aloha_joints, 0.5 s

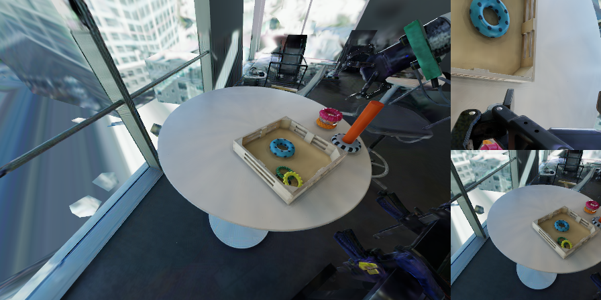R joints -24 15 4 -126 73 139 -6, 609 -109 231, 53 49 -69, 75 11 65, 88. Camera 344 473 449, 61 -34 -72, -48 -88 1
[-0.417, 0.259, 0.067, -2.191, 1.279, 2.425, -0.097, 1.00]

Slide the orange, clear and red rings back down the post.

[-0.500, 0.432, -0.020, -1.937, 1.133, 2.202, 0.227, 1.00]
